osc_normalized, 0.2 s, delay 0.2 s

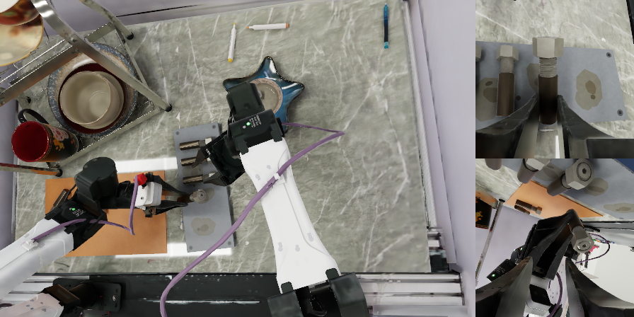R 334 -37 129, -18 62 -77, -79 -56 -27, 40. L 267 30 72, 1 -93 -38, -97 -10 21, 20. Camera 304 -194 707, 10 15 -98, 3 -99 -14

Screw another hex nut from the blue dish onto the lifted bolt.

[0.111, -0.044, -0.014, -0.079, -0.161, 0.145, 0.12, -0.003, -0.046, 0.005, 0.163, -0.021, -0.005, 1.00]
